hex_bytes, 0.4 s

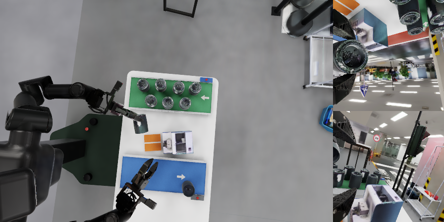R -54 1017 -154, 57 17 80, 18 93 -32, 94. L -128 1027 30, 88 21 -42, 16 -98 -15, 69. Camera 1283, -1 100 8, 100 1 0

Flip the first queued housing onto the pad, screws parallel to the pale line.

6D97178689178148D800070489790369E7DA57DB20
